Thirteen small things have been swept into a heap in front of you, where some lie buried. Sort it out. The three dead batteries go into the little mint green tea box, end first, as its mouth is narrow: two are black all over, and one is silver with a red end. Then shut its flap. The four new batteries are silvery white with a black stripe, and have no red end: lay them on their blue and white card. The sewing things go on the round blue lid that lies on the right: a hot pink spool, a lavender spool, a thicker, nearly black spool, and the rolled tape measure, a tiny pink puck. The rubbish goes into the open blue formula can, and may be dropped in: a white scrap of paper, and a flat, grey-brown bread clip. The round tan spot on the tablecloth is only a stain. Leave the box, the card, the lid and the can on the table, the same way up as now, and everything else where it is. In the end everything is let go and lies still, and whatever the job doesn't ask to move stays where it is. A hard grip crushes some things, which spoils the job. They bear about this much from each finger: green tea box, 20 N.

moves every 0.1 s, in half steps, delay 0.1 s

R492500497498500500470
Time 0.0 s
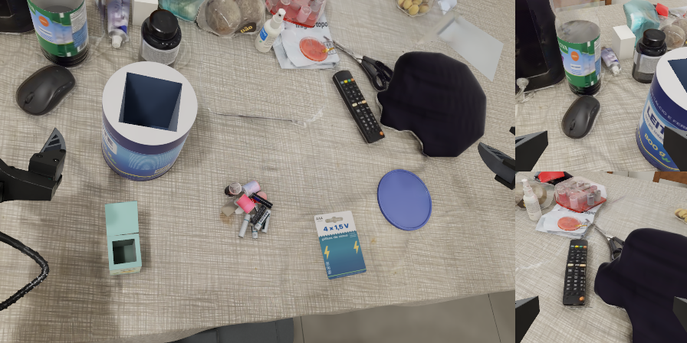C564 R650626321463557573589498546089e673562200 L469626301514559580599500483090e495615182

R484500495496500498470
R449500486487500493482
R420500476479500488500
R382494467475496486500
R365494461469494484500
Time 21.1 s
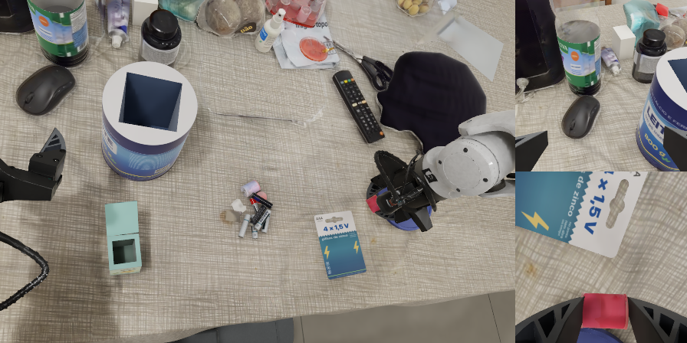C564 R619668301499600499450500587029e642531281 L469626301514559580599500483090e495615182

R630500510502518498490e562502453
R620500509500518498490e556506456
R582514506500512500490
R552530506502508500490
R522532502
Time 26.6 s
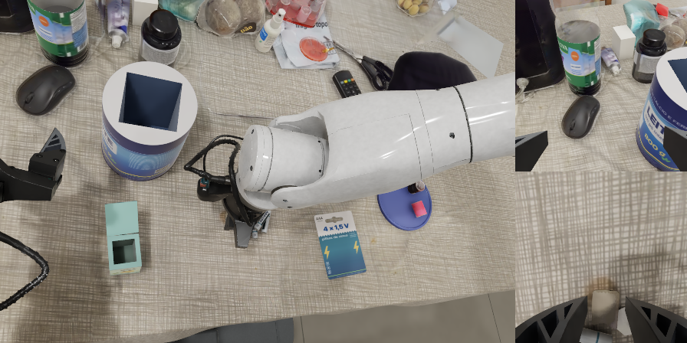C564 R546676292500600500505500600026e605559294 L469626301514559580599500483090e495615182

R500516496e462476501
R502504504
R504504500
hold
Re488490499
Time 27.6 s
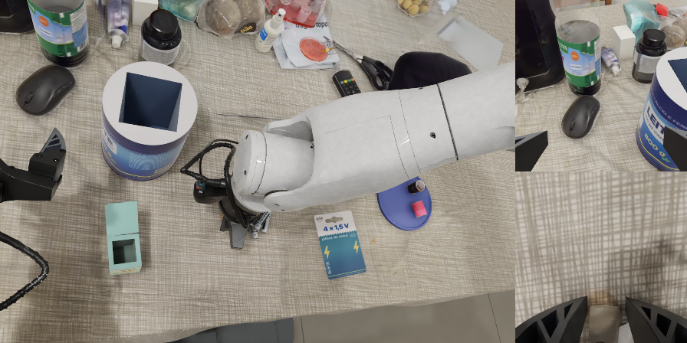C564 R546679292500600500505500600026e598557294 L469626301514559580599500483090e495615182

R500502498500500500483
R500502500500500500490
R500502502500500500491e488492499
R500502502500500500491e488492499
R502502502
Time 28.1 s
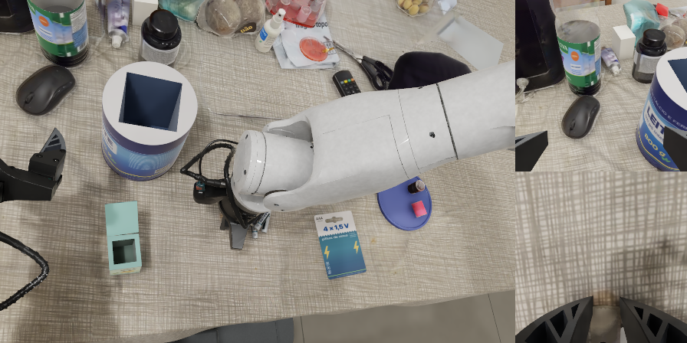C564 R546679291500600499505501600019e598556294 L469626301514559580599500483090e495615182

hold
hold
R502492502
R502484502
R500454500
R498428498e500432500
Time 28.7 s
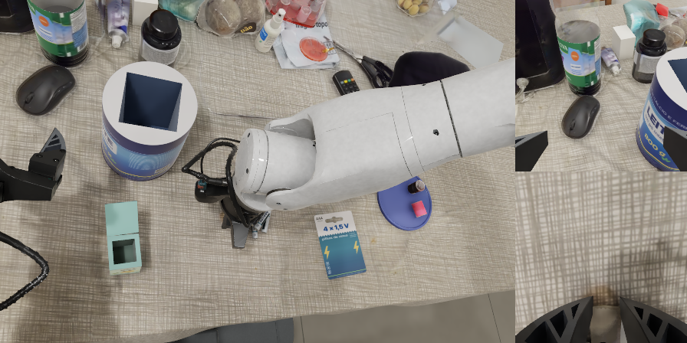C564 R546677292500600500505500600019e598553294 L469626301514559580599500483090e495615182

R494412500e500414496
R498408500
R492406503502502502490
R479404512502504506490
R451404532501508514490e502424480
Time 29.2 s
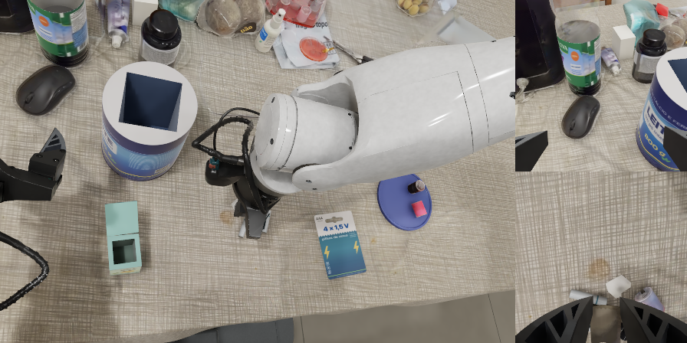C564 R545655292499600500506500600019e601536293 L469626301514559580599500483090e495615182

R426404548502514522490e494432477
R406410569508518529490
R394418572505522533490
R390444576505522533490
R390468578507522533490e470520504
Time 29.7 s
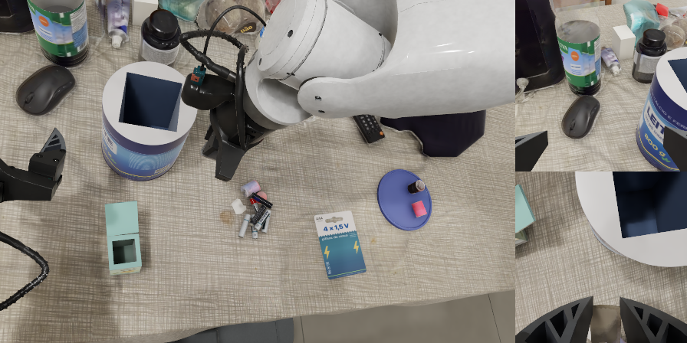C564 R524633307477597505521500598019e601526290 L469626301514559580599500483090e495615182

R407490559508518527490e465528505
R424496550508514521490
R452500526503510512490
R475500512502504506490
R488498505500502504516
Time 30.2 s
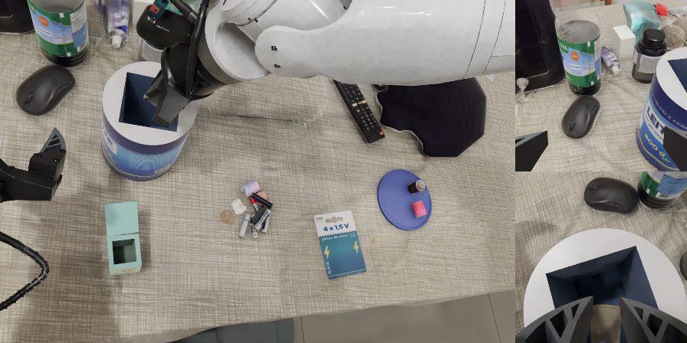C564 R506631320461591514534500594019e596531291 L469626301514559580599500483090e495615182

R492498501500500502516
R494498498500500502512
R494498496
R496500496
R496500496
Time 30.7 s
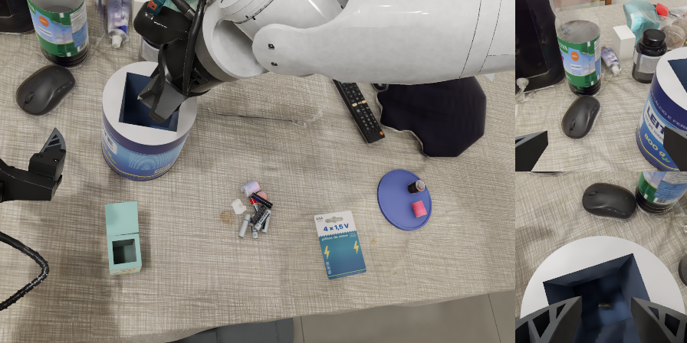C564 R505631320460591515535500594034e595532291 L469626301514559580599500483090e495615182

hold
hold
hold
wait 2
R504488498
R508476497500502498500
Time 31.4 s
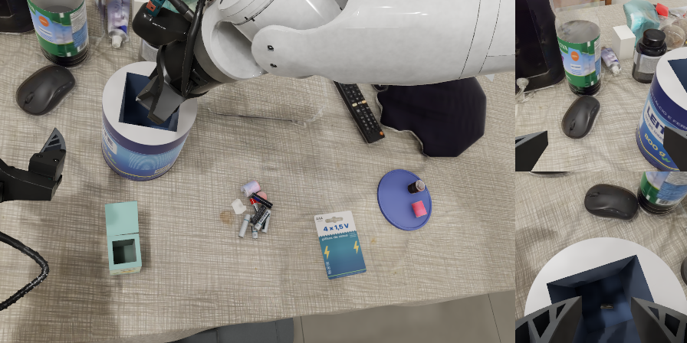C564 R505630320460590515534500594034e596531291 L469626301514559580599500483090e495615182

R537474483497508490496
R561478469493514483500
R592520451490518477500
R613556439488522475500
R630590430484526471500
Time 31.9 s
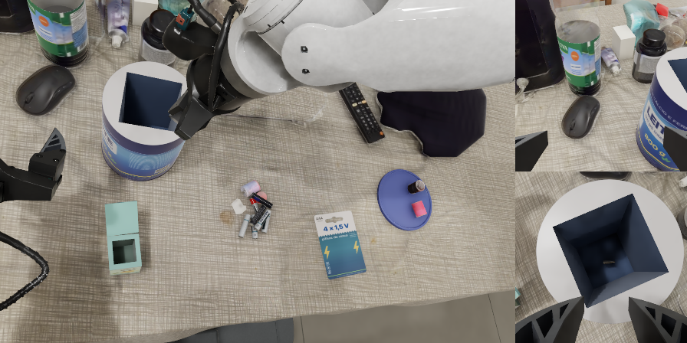C564 R519630312474596513545500589030e600526290 L469626301514559580599500483090e495615182

R630598430482526471500
R620604433482524475500
R607602440484522477500
R575598460487514485500
R544596477493508491500e501572516
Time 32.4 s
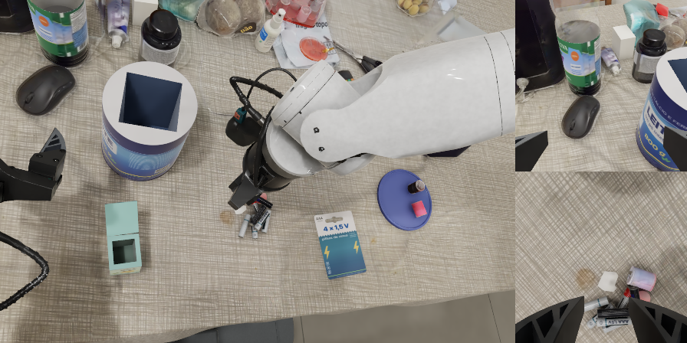C564 R548654296497600503563500578030e604533292 L469626301514559580599500483090e495615182

R519566493496504496500
R508538499
R502516506
R502508502
hold
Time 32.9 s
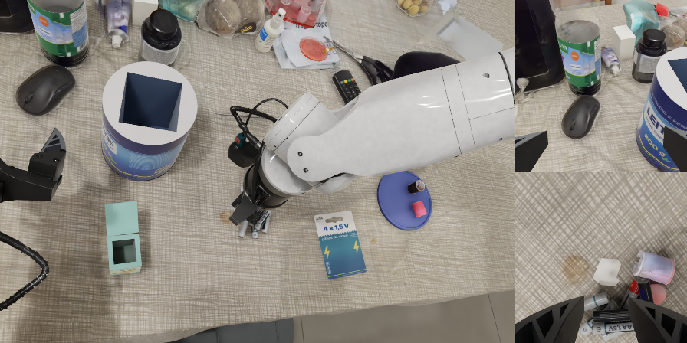C564 R552666294500600500565500576030e603543294 L469626301514559580599500483090e495615182

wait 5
R498508502500502500500
R494516506500504500500
R491540507500506500500
R489560509
R496554504
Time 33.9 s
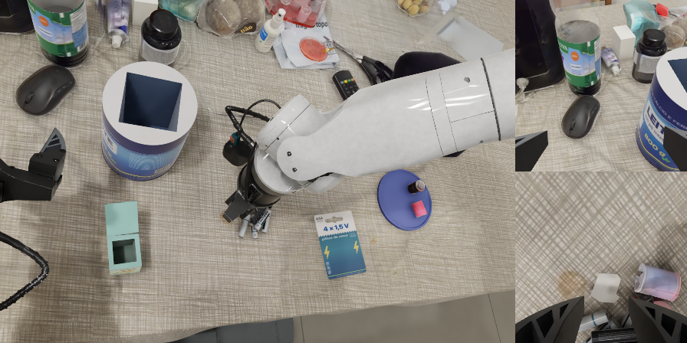C564 R550672295500600500567500574030e601547294 L469626301514559580599500483090e495615182

R498536502
R500518500
R500508500
R500502500
R500502500
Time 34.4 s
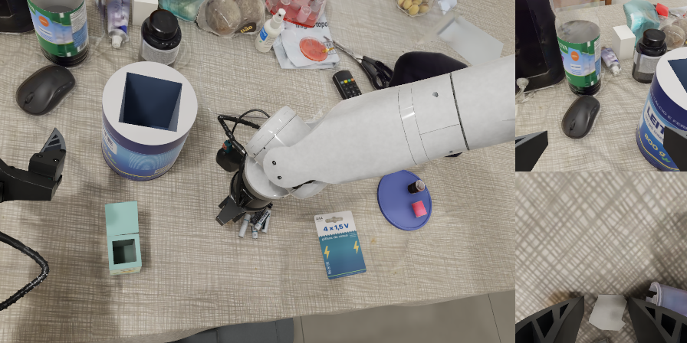C564 R550679296500600500567500574030e599553294 L469626301514559580599500483090e495615182

hold
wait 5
R500500500502502500479
R500502500502502500479
R502502500500500500488
R502500500500500500488
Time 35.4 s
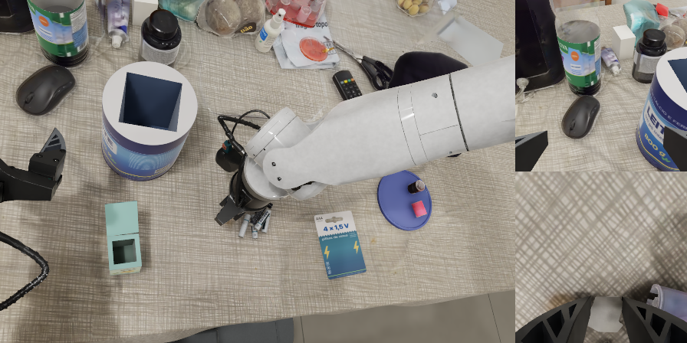C564 R550679296499600501568500574021e599553294 L469626301514559580599500483090e495615182

R502500500500500498488
R502502498
R502502500
hold
hold
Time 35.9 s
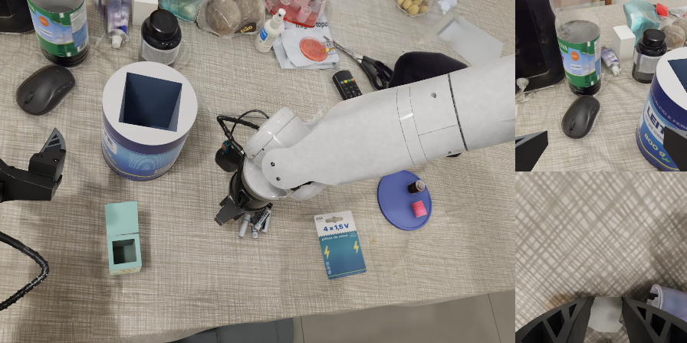C564 R550679296500600501567500574021e599552294 L469626301514559580599500483090e495615182

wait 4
R502492498
R502484498
R502452500
R500426500
R496408502
R498404498
